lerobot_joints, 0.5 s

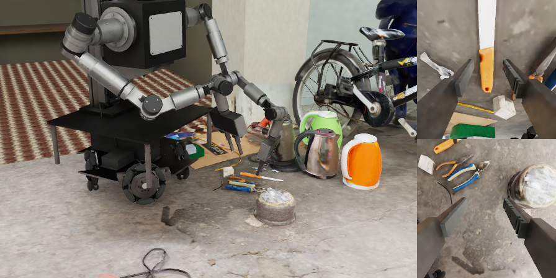R joints 142 -106 -140 -59 35 85 -13, 441 72 235, 15 31 -94, 91 -41 1, 46. L joints -112 -90 115 -45 -17 81 -22, 430 351 32, -29 -2 -96, 7 -100 0, 38. Torso joints 78. Base. Camera 1184 -1517 919, -45 82 -34, 88 48 0
{"right_j1.pos": 142.4, "right_j2.pos": -106.1, "right_j3.pos": -140.2, "right_j4.pos": -59.0, "right_j5.pos": 34.9, "right_j6.pos": 84.6, "right_j7.pos": -12.6, "right_grip.pos": 50, "left_j1.pos": -112.0, "left_j2.pos": -90.3, "left_j3.pos": 115.1, "left_j4.pos": -45.1, "left_j5.pos": -16.8, "left_j6.pos": 81.5, "left_j7.pos": -21.6, "left_grip.pos": 41, "t1.pos": 78.1, "forward.pos": 0.0, "left.pos": 0.0, "turn_left.pos": 0.0}

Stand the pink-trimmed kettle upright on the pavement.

{"right_j1.pos": 142.4, "right_j2.pos": -106.1, "right_j3.pos": -140.2, "right_j4.pos": -59.0, "right_j5.pos": 34.9, "right_j6.pos": 84.6, "right_j7.pos": -12.6, "right_grip.pos": 50, "left_j1.pos": -110.8, "left_j2.pos": -89.6, "left_j3.pos": 115.0, "left_j4.pos": -49.8, "left_j5.pos": -16.6, "left_j6.pos": 84.7, "left_j7.pos": -22.1, "left_grip.pos": 60, "t1.pos": 78.1, "forward.pos": 0.0, "left.pos": 0.0, "turn_left.pos": 0.0}
